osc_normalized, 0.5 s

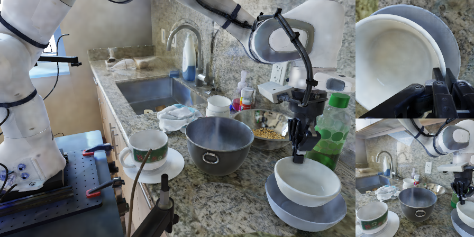R 611 -367 292, -10 -17 -98, 49 85 -20, 7. Camera 160 -680 631, 35 82 -45, 92 -39 0

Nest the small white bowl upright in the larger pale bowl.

[0.003, 0.002, -0.127, 0.000, 0.000, 0.000, 1.00]
